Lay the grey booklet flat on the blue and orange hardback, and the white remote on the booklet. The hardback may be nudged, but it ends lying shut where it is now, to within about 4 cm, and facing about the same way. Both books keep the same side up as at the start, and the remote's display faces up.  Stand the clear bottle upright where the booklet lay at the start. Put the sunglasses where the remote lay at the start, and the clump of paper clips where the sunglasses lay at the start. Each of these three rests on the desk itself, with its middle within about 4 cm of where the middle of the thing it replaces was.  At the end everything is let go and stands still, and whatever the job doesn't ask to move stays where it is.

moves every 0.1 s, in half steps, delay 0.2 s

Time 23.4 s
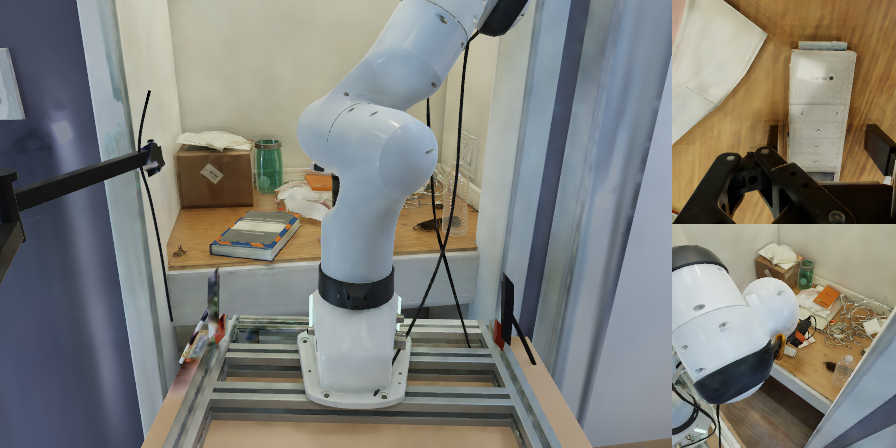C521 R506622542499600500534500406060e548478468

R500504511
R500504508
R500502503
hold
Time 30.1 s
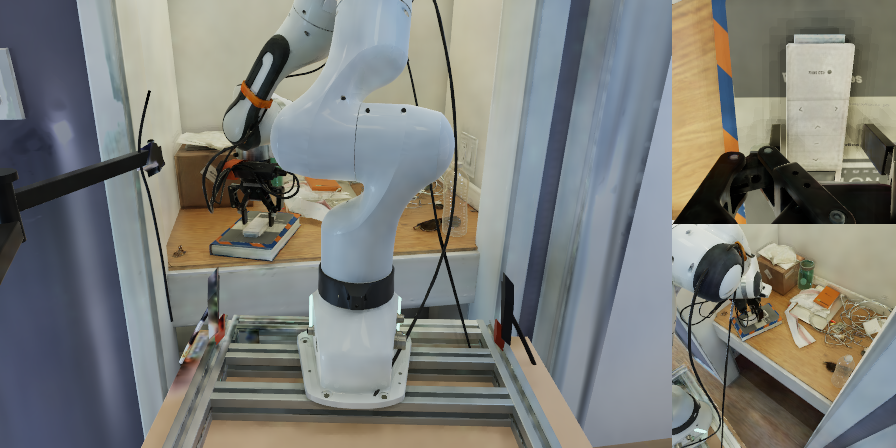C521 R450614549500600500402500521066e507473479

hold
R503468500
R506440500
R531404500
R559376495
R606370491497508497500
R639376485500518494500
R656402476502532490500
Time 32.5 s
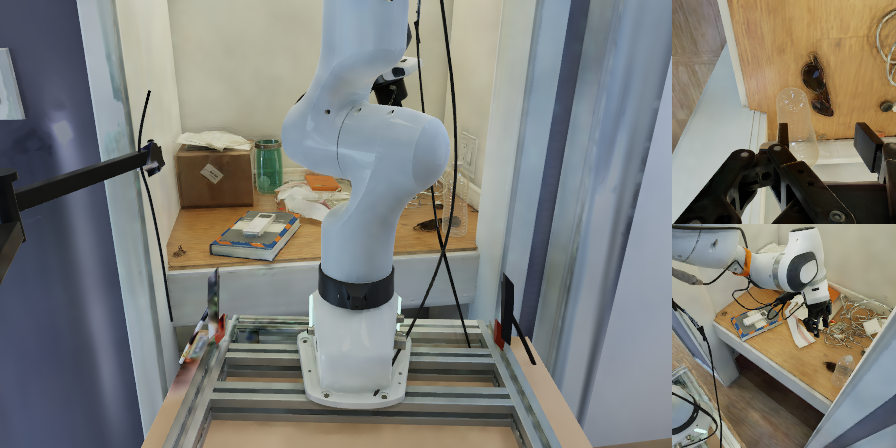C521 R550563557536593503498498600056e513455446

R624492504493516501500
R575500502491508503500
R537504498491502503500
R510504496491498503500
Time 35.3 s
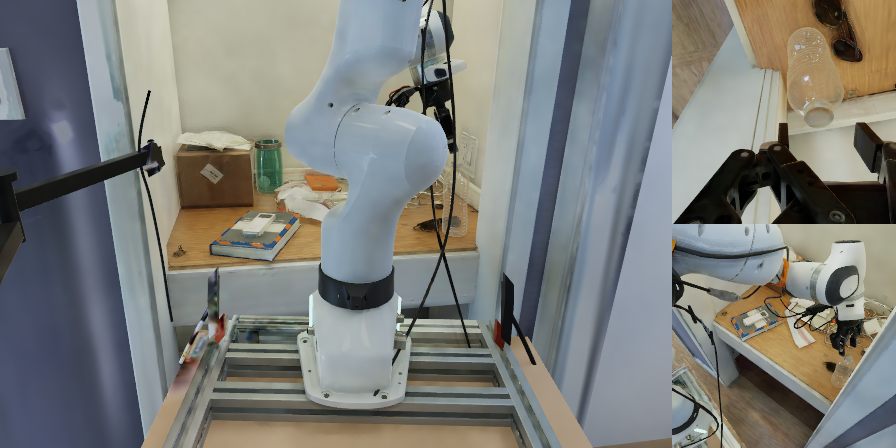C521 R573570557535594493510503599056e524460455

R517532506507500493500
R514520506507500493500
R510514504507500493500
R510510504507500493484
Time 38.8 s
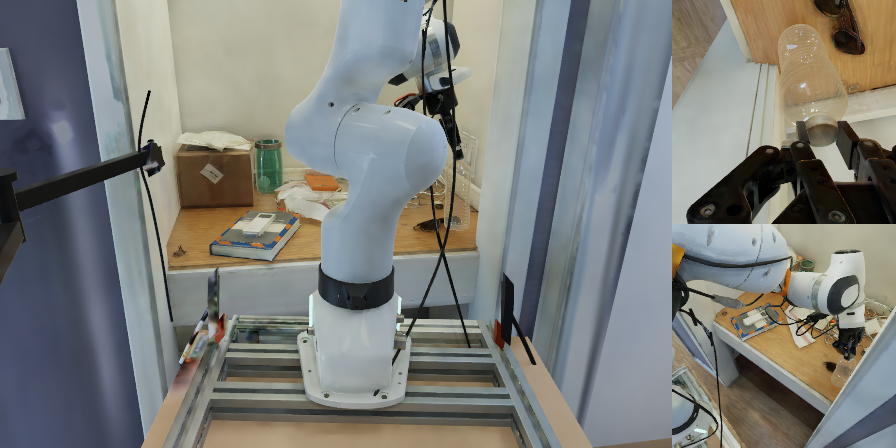C521 R576566557537593496510501599028e523459453

R370452507501448501490
R339484504500436500490
R322500501500426500490
R316506501503422500490
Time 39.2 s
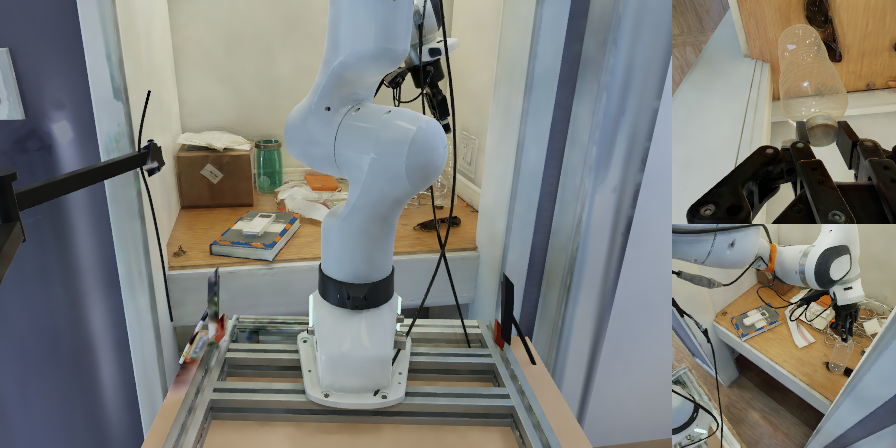C521 R561554560537593503489501599028e515455447

R318506502506422500490
R322502504506422500490
R323502505506420500490
R323500505506420500490
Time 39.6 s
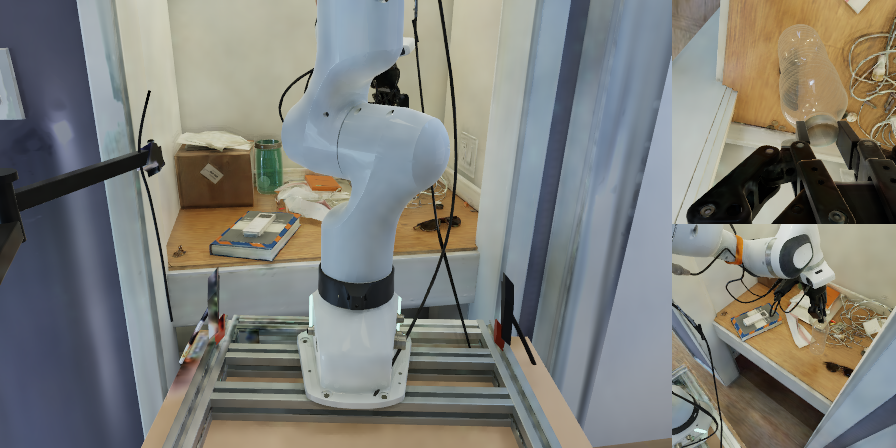C521 R532555562532593516451502587028e506453440

R323500508506420500490
R323500511506420500490
R322502512506420500490
R322502515506420503490
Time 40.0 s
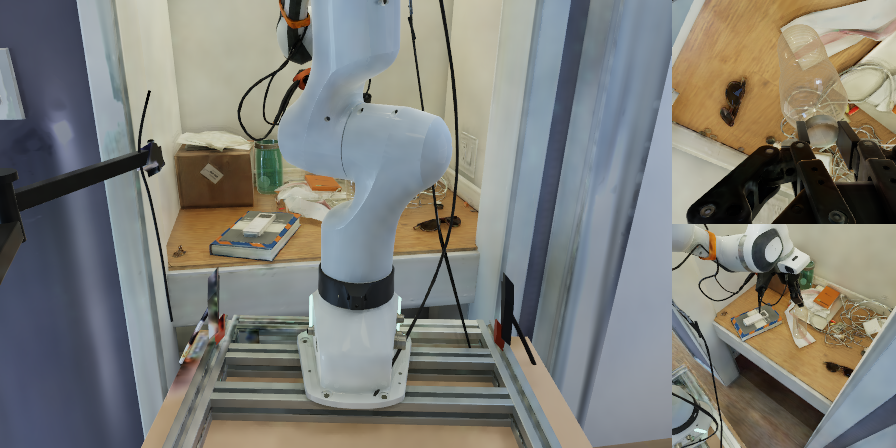C521 R505555563523593528420502561028e501453435

R320502516506422503490
R317504519504422504490
R314506522504420504490
R310506529503420506490
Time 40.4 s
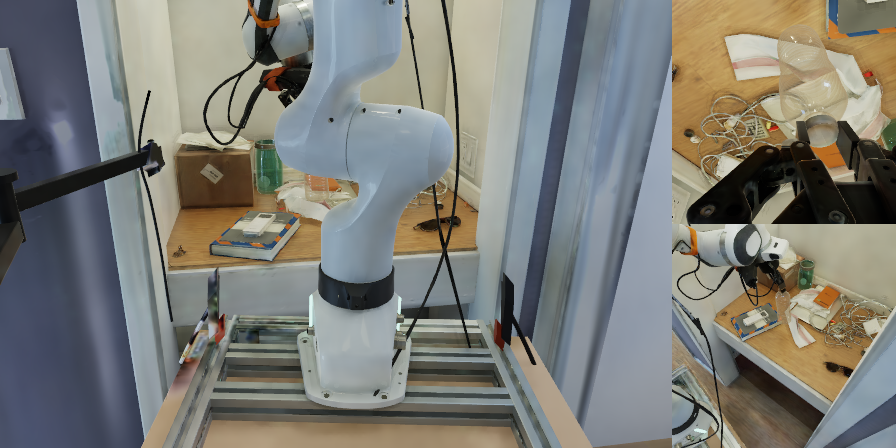C521 R478554563511593535403502525028e499453434

R307506535503420506490
R304506537501420507490
R302506540500420508490
R300506542500420508490
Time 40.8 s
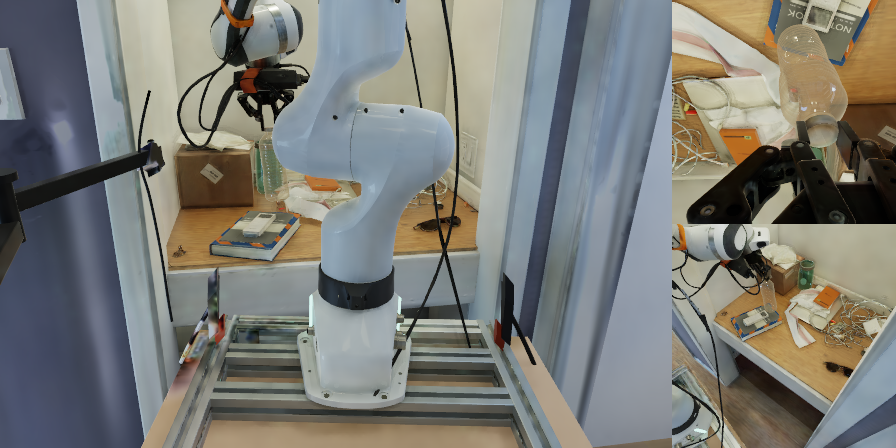C521 R451555564498593536401504484028e499454440

R302508543500420508490
R302514543500420508490e494556637
R341548541500438506490e489562634
R381580538499454504490
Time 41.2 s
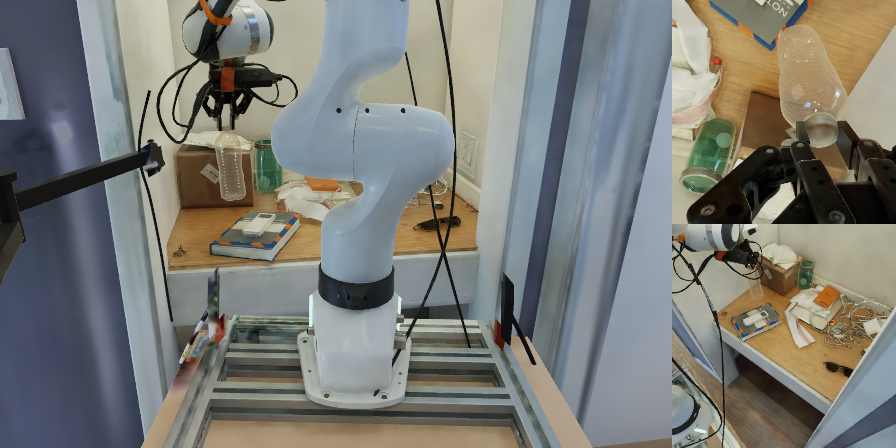C521 R423555566482593532416502446028e499458453

R432604536499474501490
R463612536500486503490
R478590535504492504490
R484566530506496506490
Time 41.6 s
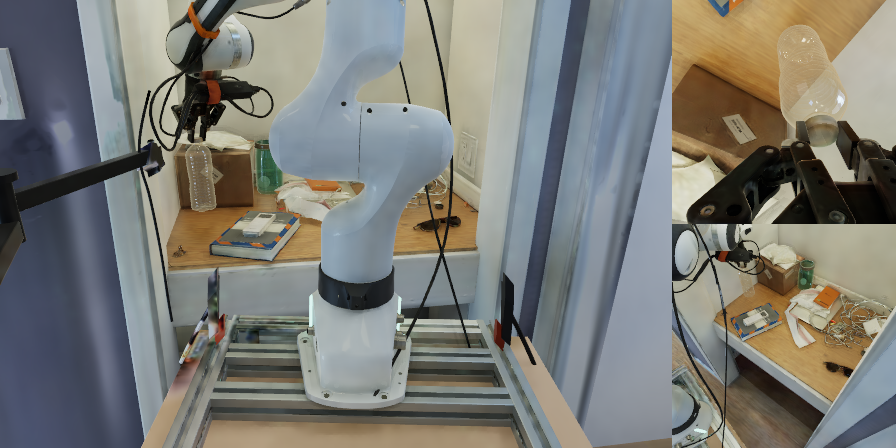C521 R410567567476594525427500432028e498464467

R484540524506500506490
R484524518507500504490
R486512517507502504490
R486504517507502504490
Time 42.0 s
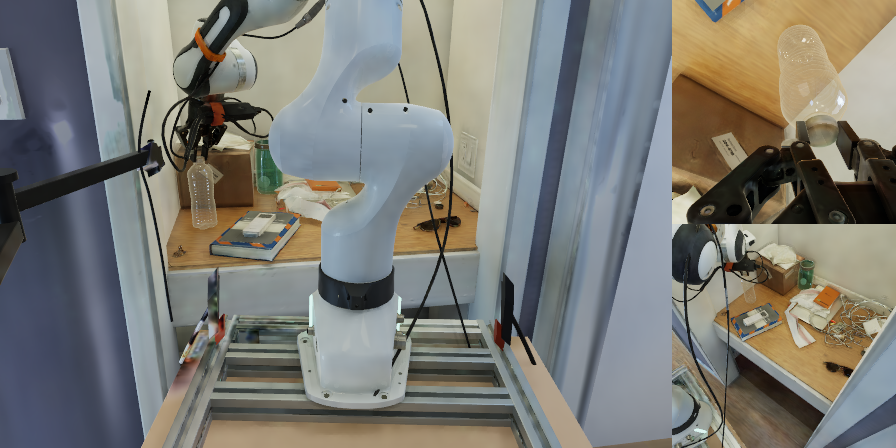C521 R410576568476594524429499430028e497468473

R487502515507502504516
R487502515507502504516
R487502515506502506526
R490502515506504506519
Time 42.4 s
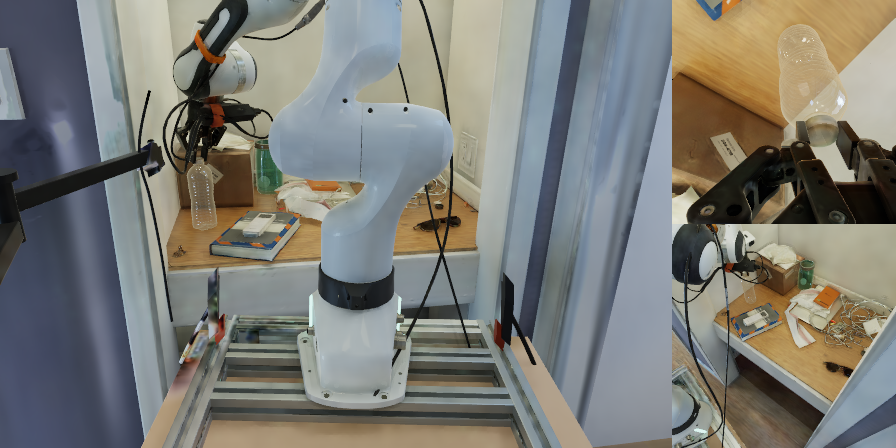C521 R410576568476594524429500429035e497468473

R490502515506504506511
R490502515506504506500
R490504513504502504500
R493504507
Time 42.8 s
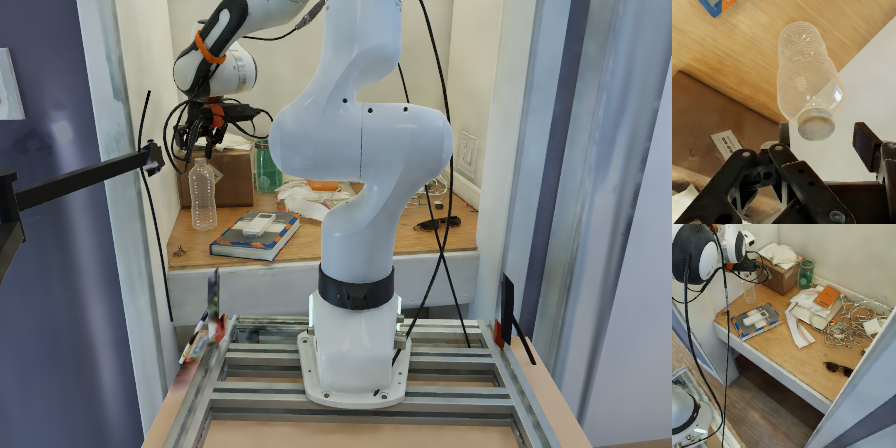C521 R409576569475593525429500430054e497469473

R494502506
R497498503
R499496501
R499496501
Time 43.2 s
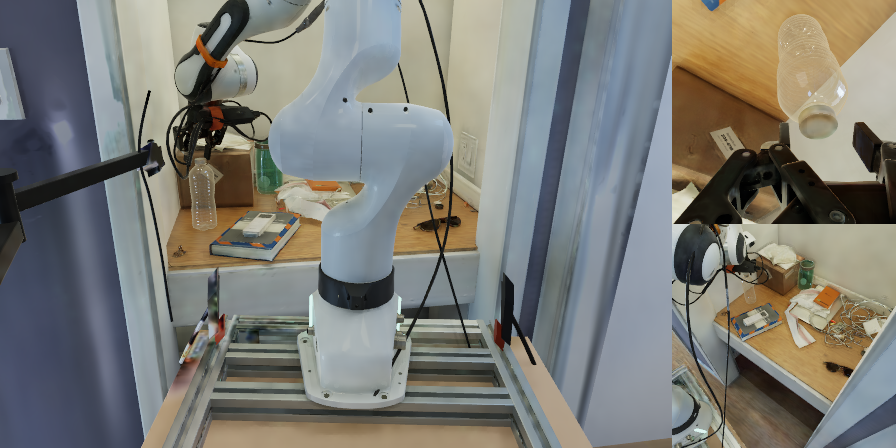C521 R408577570473593526428499430054e497469474

hold
hold
hold
hold
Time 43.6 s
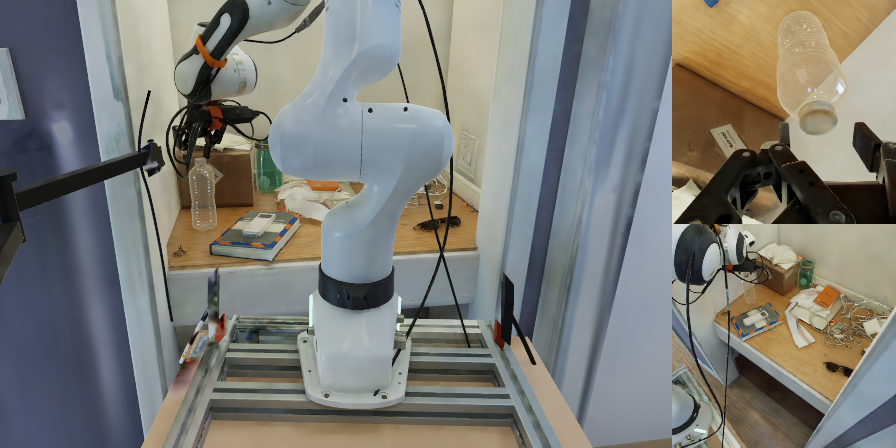C521 R408576570473593527428499430054e497469473

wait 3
R510472490
R519444482
R548424475497508497500
R578412468496516496500
R630436467493530493500
R666466466489542491500
R693498465486552491500
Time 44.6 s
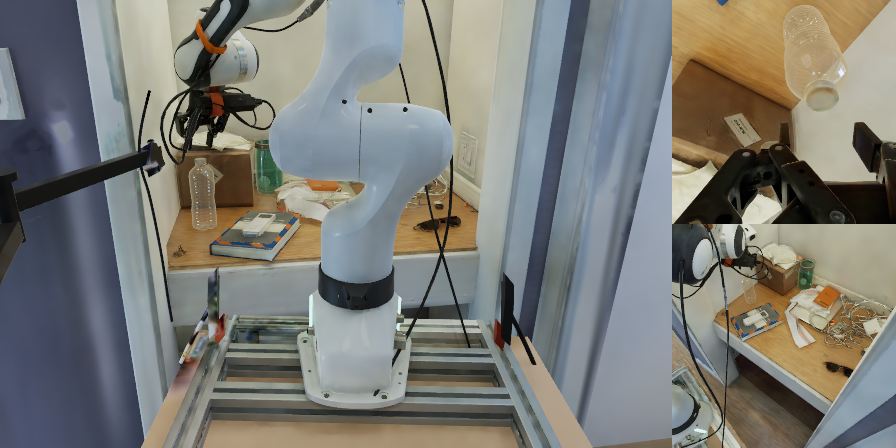C521 R414565571475592529423499436054e499465468

R700516467485558493500
R701530468483562494500
R696538468483562497500
R690544468483564500500
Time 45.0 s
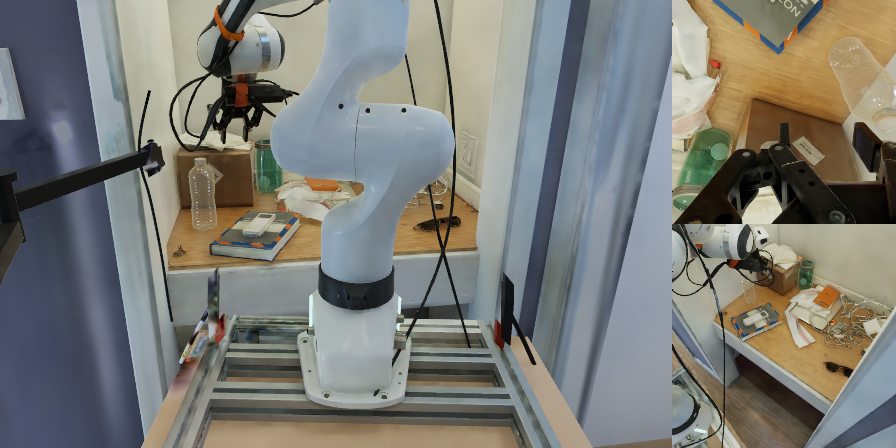C521 R441566571485595529409499458054e502459459

R684548468483564503500
R680550469482564504506
R679550471483562505506
R674550472483562505506
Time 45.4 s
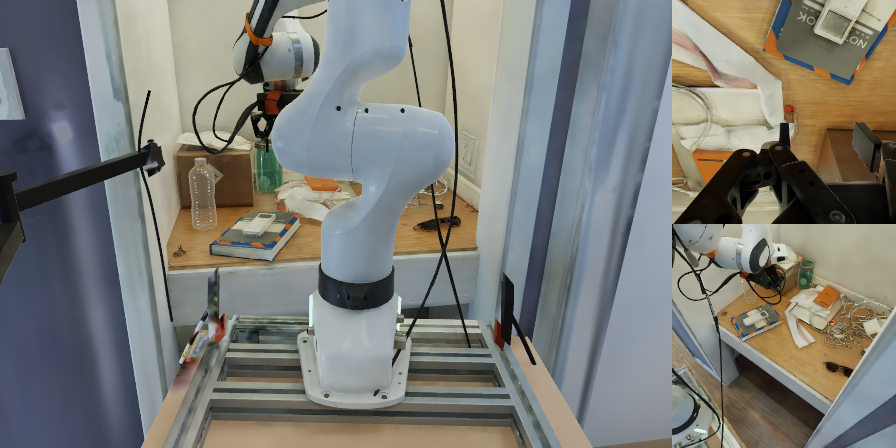C521 R469573571494597525401497489056e506458455

R673550474483562505500
R669550475483562505500
R664554479482562507500
R663558483483562508500
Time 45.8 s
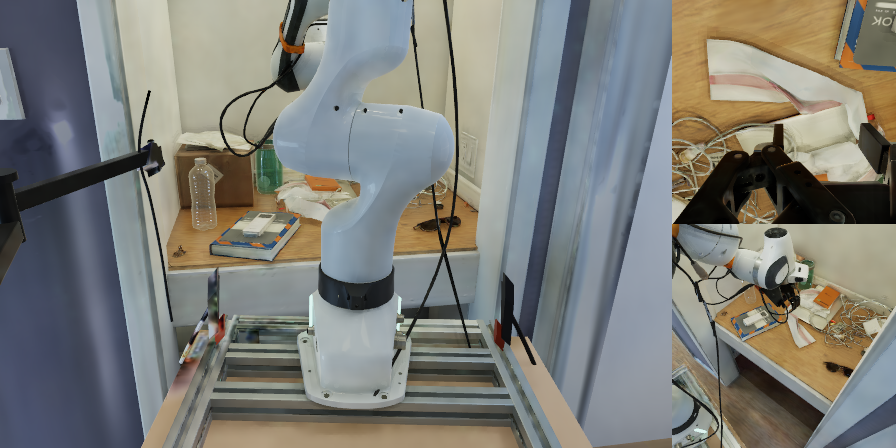C521 R496579570500598520402496520062e511458456

R661560488483562508500
R663558495483562508505
R663558498483562508505
R661558502483562508506e549540559
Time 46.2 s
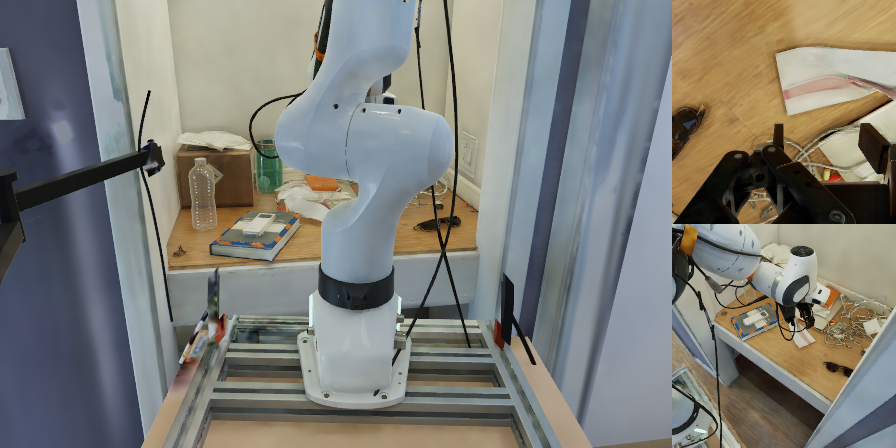C521 R522587568503599513414496550063e517461460

R663558503483560508500e552548561
R657562506484556510500
R650566510486552511500
R624564510489544511500
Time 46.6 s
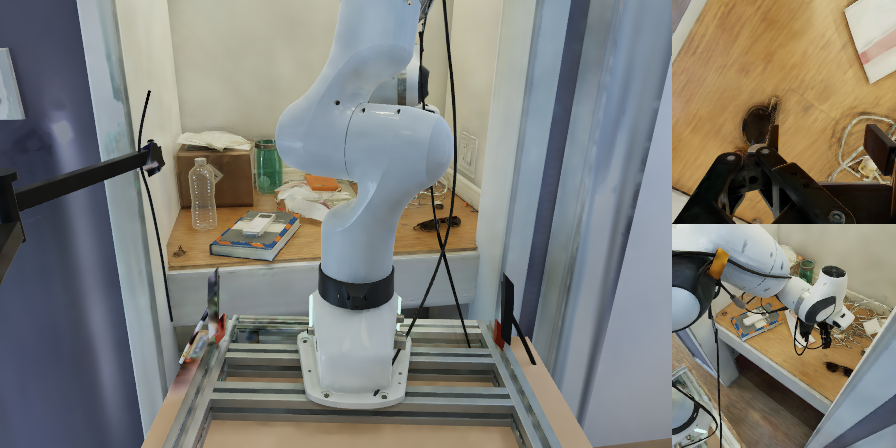C521 R550595567505600505433499574069e524466467

R605560510493536513500
R559542509494522511500
R523524509497514511500
R496510507498508510500
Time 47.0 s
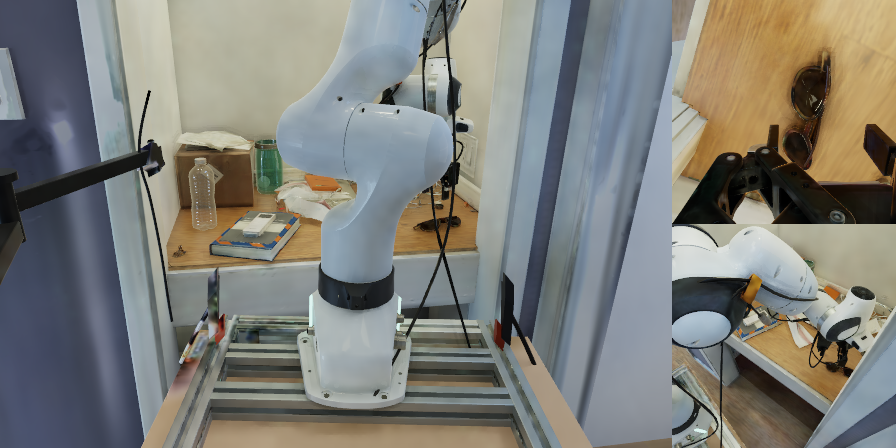C521 R569603568504600501447501585069e531472473

R484502504498504510500
R483498500497504508500
R483500497497504508500
R486500497499502507500
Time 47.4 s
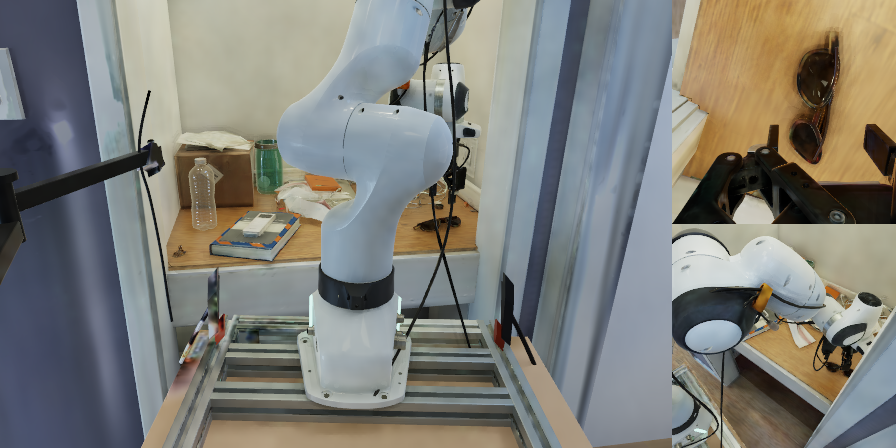C521 R571604569503600501449501586069e533475475

R492502497
R497502497
hold
R503502497
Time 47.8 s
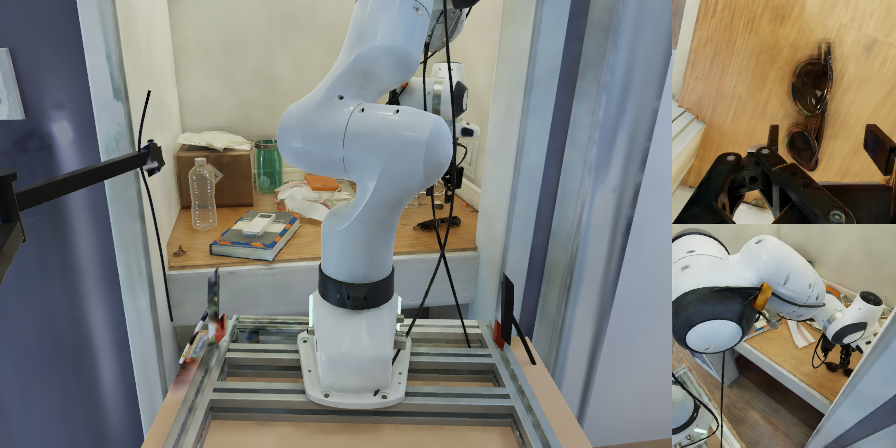C521 R568604569500600500450500587069e533475475

hold
hold
hold
hold
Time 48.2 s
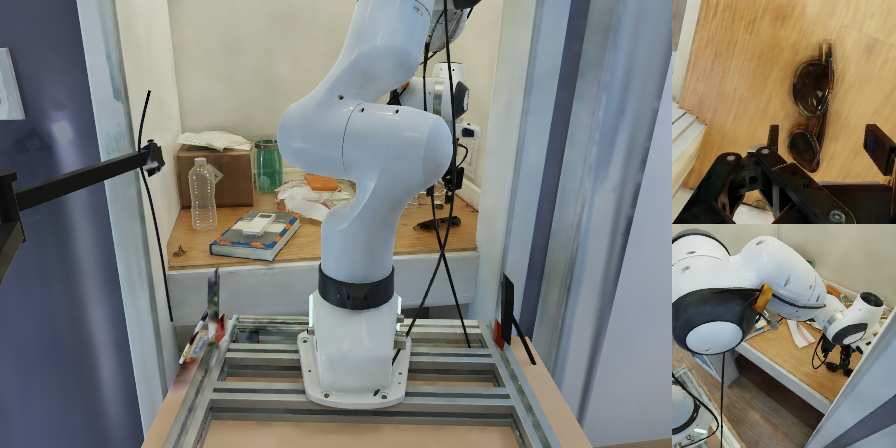C521 R569604568500600500450500587069e533475475

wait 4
R506526506500502500500
R513552510
R514576511500504500500
R515592516
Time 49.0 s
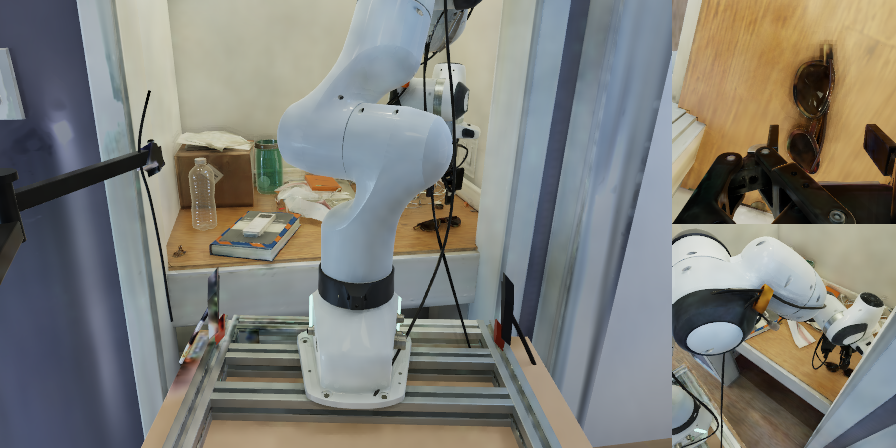C521 R568606568499600499450500586069e534476476

R517586517
R515572516504504496500
R515552516504502496500
R514536514504502496500
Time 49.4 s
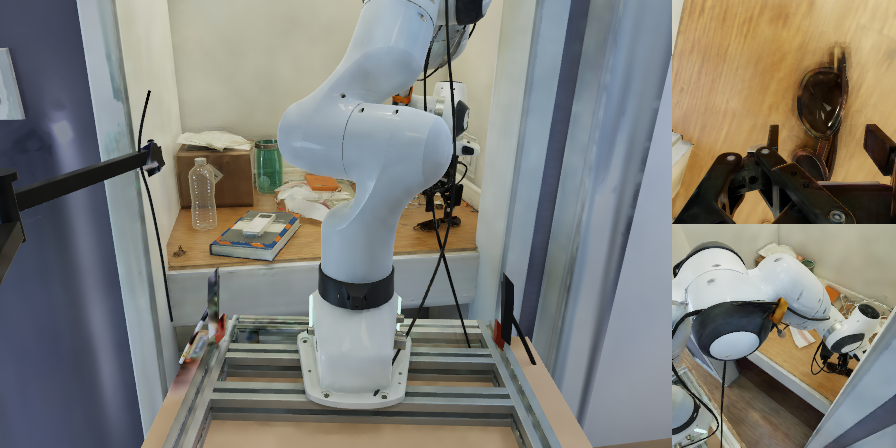C521 R569618568498600498450500587069e536482481

R513518513503502494500
R513508513503502494500
R513502510503502494486
R513502510503502494486
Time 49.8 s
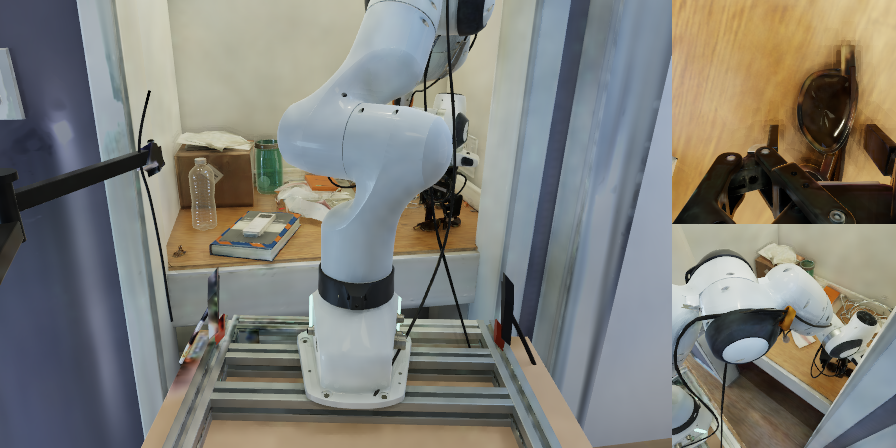C521 R569623569497600498451500587069e537485483

R511502509503502494489
R510502507503502494500
R508502506503502494500
R507502504
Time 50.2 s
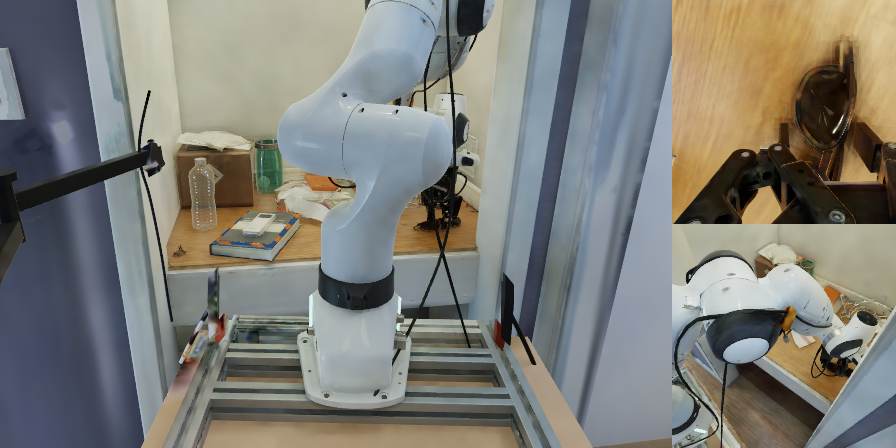C521 R570622569498600499451499587055e538485483

R503502503
hold
hold
hold
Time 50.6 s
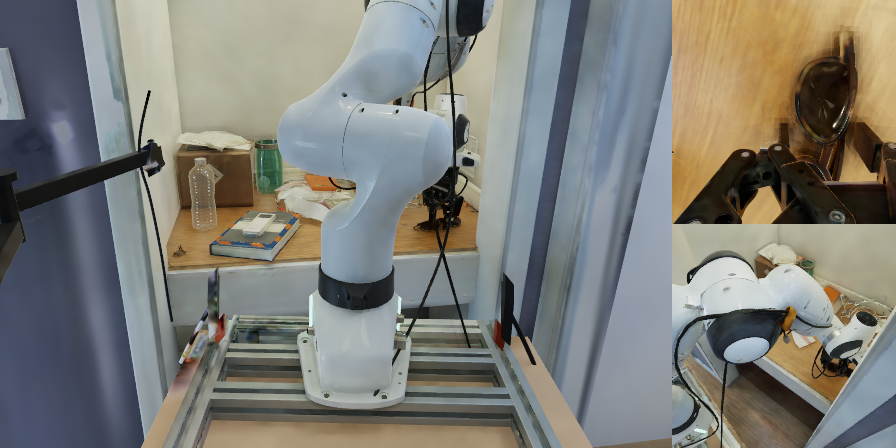C521 R570623570499600500452499588055e537485483

hold
R503500497500500500460
R501500496500500500460
R500500497500500500460
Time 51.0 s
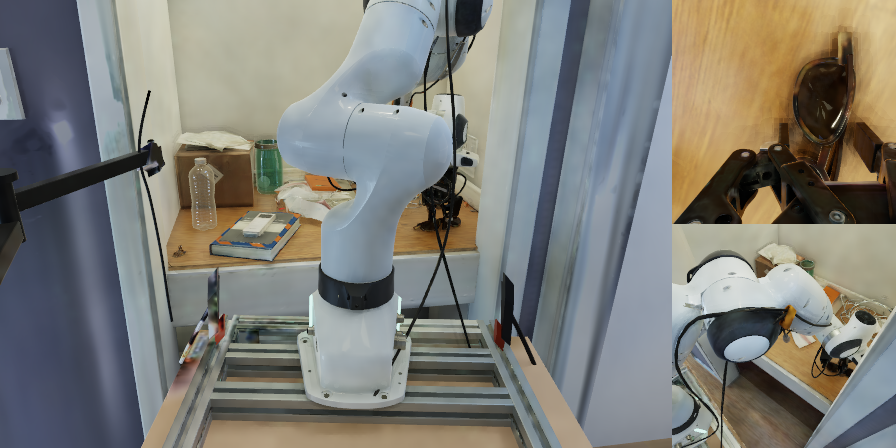C521 R570623570500600500452500587052e537485483

R499500499500500500460
R499500499499500501460
R499500499499500501460
R499500499499500501460
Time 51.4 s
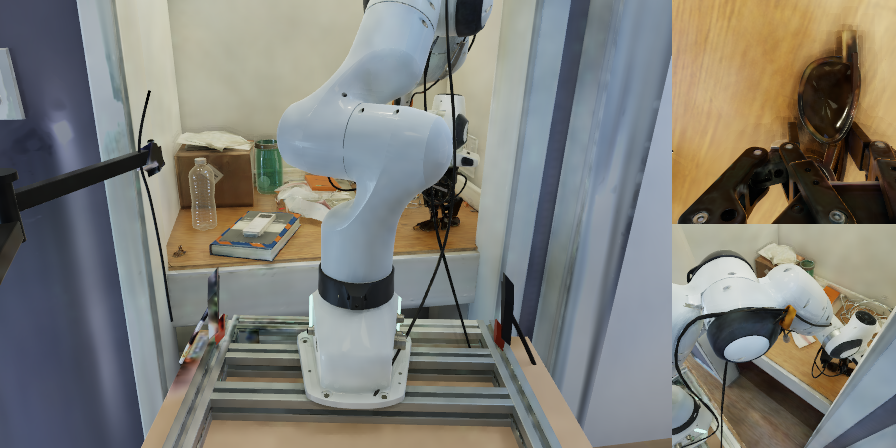C521 R571623570500600500452500588042e537485483

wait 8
R496470493
R494438489
R482420487500488500490
R470408484501474501490
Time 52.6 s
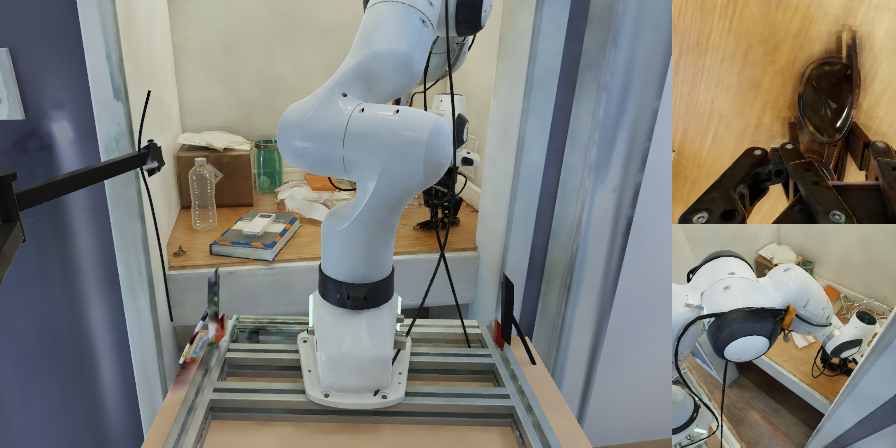C521 R571622570500600499452501588042e536484483

R451426473501452501490
R435452460501436501490
R424474448500424500490
R419486445501416499490
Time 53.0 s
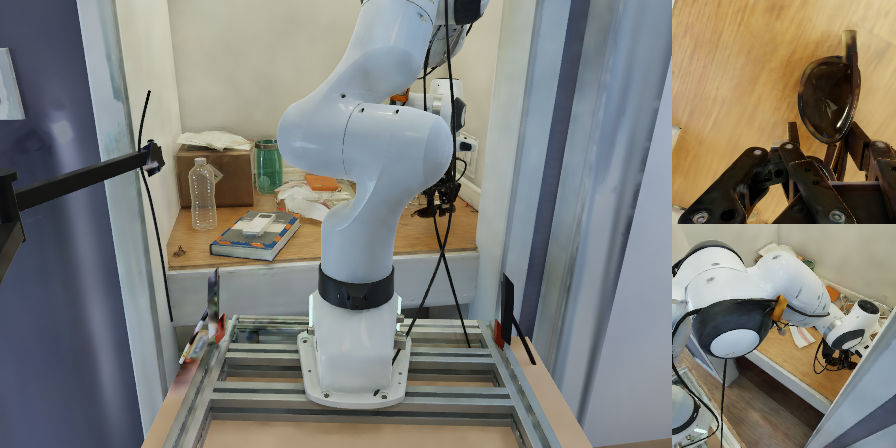C521 R566612570500600500438500578042e535479479

R417488447504412499490
R419486451506410500490
R420484452506410500490
R421482454507410499490
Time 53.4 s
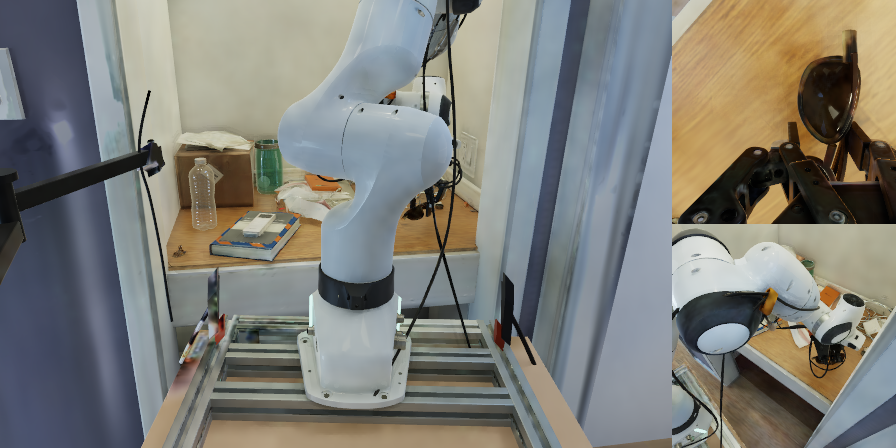C521 R553612565499600497411500546042e533475476

R423484455507410499490
R423484455508410500490
R423484455508410500490
R423484455508410500490
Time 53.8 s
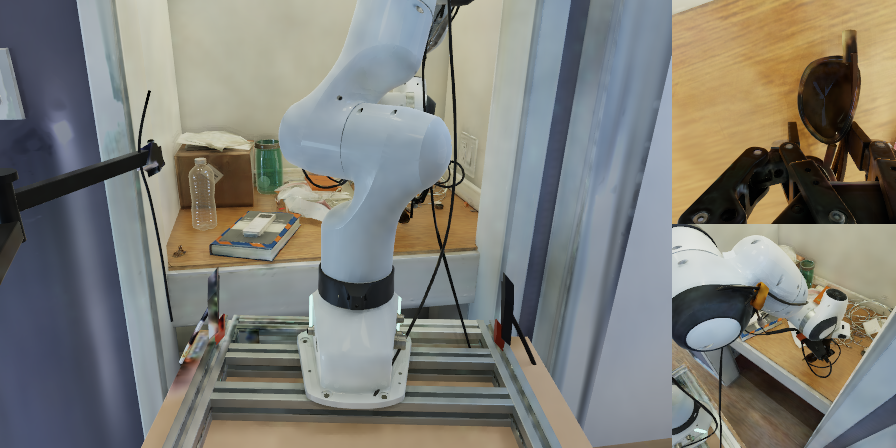C521 R541612560499600496400499504042e531472472

R426486455507410499490
R426486455507408499490
R425486458508408500490
R425486458508408500490
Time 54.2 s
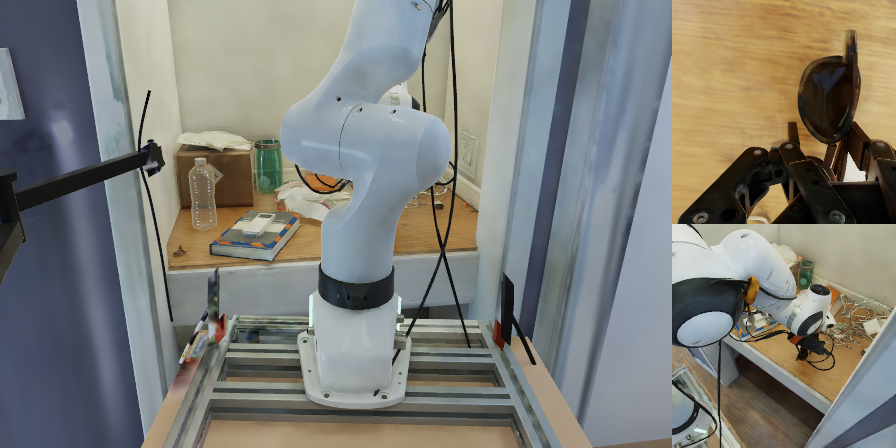C521 R528612555499600496408498461042e529469470

R425486458508410500490e469470466
R428486458508410500490
R427492460508410500490
R425498461510410499490
